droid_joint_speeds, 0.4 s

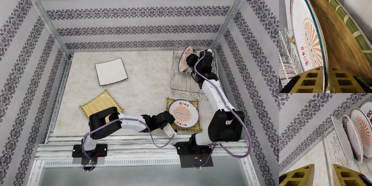R joints -2 83 66 -8 -1 44, 458 -308 257, 90 -1 -43, -30 -72 -63, 23. L joints -72 116 65 12 -9 82, 164 -189 46, 36 -69 -63, -29 55 -78, 4. Camera -160 5 952, 49 0 -87, -2 -100 -1

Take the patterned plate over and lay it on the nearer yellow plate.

[0.02, 0.01, 0.02, -0.04, 0.06, -0.02, 0.76, -0.01, -0.01, 0.00, -0.02, -0.02, -0.01, 0.80]
